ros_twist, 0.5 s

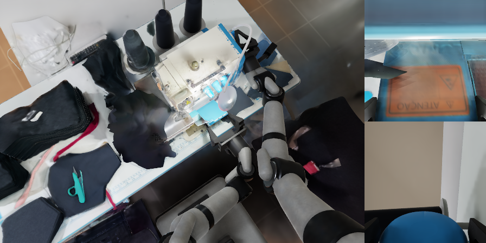R 601 -460 84, 99 -17 1, 1 0 -100, 67. L 404 -242 58, 97 -1 -23, 1 100 -1, 76. Camera 320 -45 842, 18 -12 -98, -56 -83 0

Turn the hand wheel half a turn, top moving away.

right_twist: {linear: {x: 0.000, y: -0.003, z: 0.002}, angular: {x: -0.01, y: 0.00, z: -0.01}}
right_gripper: {position: 0.055}
left_twist: {linear: {x: 0.000, y: 0.000, z: 0.000}, angular: {x: 0.00, y: 0.00, z: 0.00}}
left_gripper: {position: 0.073}
